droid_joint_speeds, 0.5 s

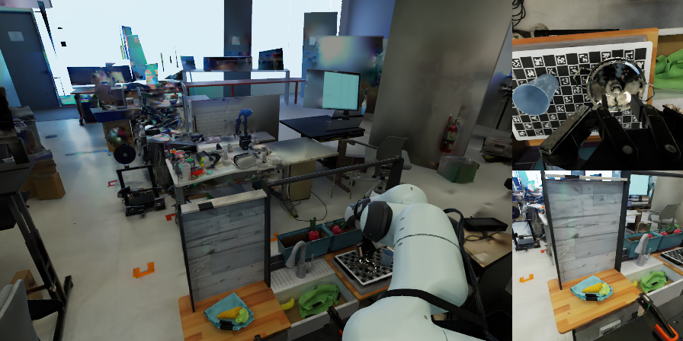R joints -41 73 4 -60 -4 134 -36, 594 -463 115, 2 0 -100, 2 100 0, 35. Camera -129 317 997, 85 -30 -43, -33 -94 0

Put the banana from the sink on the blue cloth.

[0.12, -0.47, 0.06, -1.09, 0.50, 0.73, 0.77, 0.58]
